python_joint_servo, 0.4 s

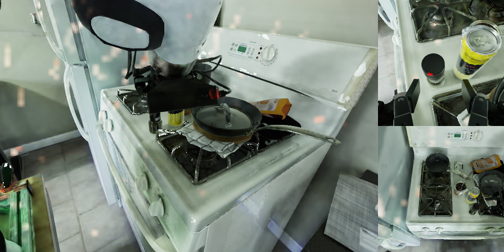R joints 27 -22 -37 -145 40 129 -106, 464 53 140, 22 66 -72, 95 -31 0, 60. Camera 231 -365 341, 53 66 -53, 79 -61 4
arm.servo_j([0.479, -0.378, -0.642, -2.535, 0.693, 2.260, -1.853])
arm.gripper.move(0.060)

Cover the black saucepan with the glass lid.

arm.servo_j([0.439, -0.281, -0.636, -2.320, 0.544, 2.163, -1.669])
arm.gripper.move(0.048)
